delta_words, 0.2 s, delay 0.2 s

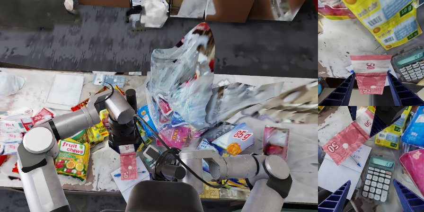R -2 987 209, -42 87 28, 56 0 83, 84. L -125 1021 271, 3 97 -26, 99 1 13, 64. Camera 1100, 1 91 42, 100 -1 0

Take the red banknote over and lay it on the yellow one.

R right 0 tipaway 0 open 1 L right 24 up 5 near 10 ccw 17 close 11
